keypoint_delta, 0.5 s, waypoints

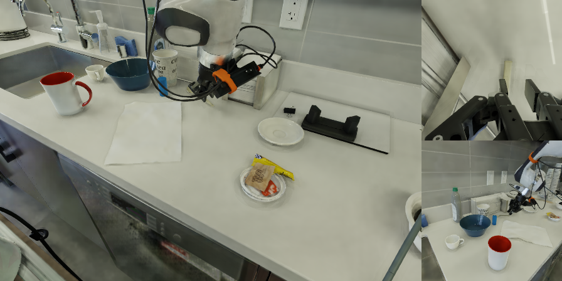R -10 360 666, -11 89 44, -80 19 -58, 28. Camera 399, 0 63 78, 100 0 0

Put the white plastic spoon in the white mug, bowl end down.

R503519512503499503496501497
